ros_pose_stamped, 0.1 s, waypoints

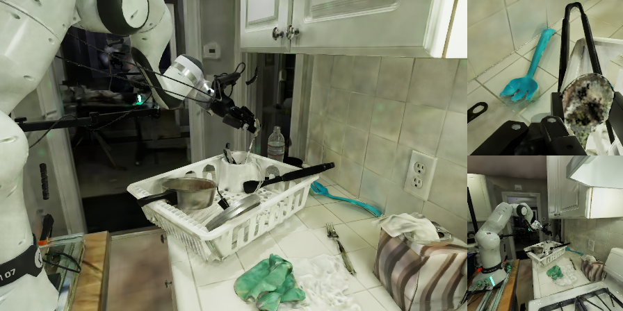R 604 354 224, 63 -63 -45, -73 -68 -6, 38. Camera 250 -507 462, 29 89 -34, 95 -31 0
pose: {position: {x: 0.6041, y: 0.3539, z: 0.2239}, orientation: {x: 0.775, y: -0.353, z: 0.490, w: 0.185}}
gripper: {position: 0.0375}

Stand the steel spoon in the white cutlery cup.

pose: {position: {x: 0.6047, y: 0.3567, z: 0.1997}, orientation: {x: 0.776, y: -0.355, z: 0.488, w: 0.184}}
gripper: {position: 0.0000}
